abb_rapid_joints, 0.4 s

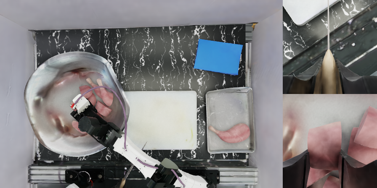R joints 58 152 132 -6 -1 25, 365 306 70, 45 77 -45, 68 -62 -38, 44. L joints -111 65 42 -55 -49 -71, 27 91 105, 65 -41 -64, -54 -84 -1, 20. Camera 455 0 852, -2 1 -100, 0 -100 -1
T_ROB_R: MoveAbsJ [57.6,151.9,131.8,-6.3,-1.4,25.1], vmax, fine, tool0;
T_ROB_R: g_MoveTo 43.8;
T_ROB_L: MoveAbsJ [-111.0,64.8,42.1,-55.5,-49.1,-71.3], vmax, fine, tool0;
T_ROB_L: g_MoveTo 20.0;

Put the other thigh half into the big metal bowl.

T_ROB_R: MoveAbsJ [57.6,151.0,131.6,-6.1,-1.0,25.4], vmax, fine, tool0;
T_ROB_R: g_MoveTo 0.0;
T_ROB_L: g_MoveTo 0.0;
